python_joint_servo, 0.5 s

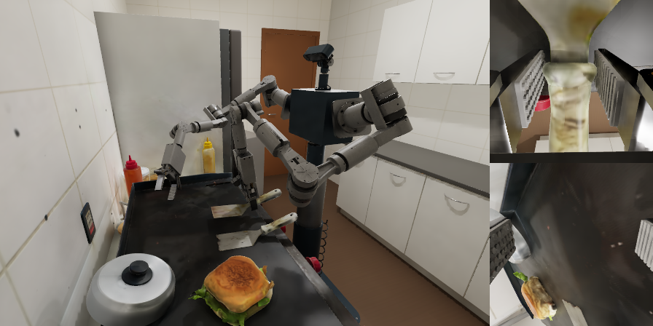R joints -26 90 65 -41 73 50 56, 671 99 250, 33 71 -62, -43 -47 -77, 78. L joints 20 78 -51 -92 -81 118 -78, 382 232 231, -18 0 -98, -6 -100 1, 34. Camera 660 927 657, -32 -88 -34, -94 34 0
right.servo_j([-0.457, 1.578, 1.131, -0.716, 1.267, 0.871, 0.983])
right.gripper.move(0.078)
left.servo_j([0.351, 1.353, -0.887, -1.604, -1.418, 2.053, -1.361])
left.gripper.move(0.034)

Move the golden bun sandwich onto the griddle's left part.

right.gripper.move(0.081)
left.servo_j([0.341, 1.356, -0.867, -1.608, -1.424, 2.052, -1.334])
left.gripper.move(0.000)
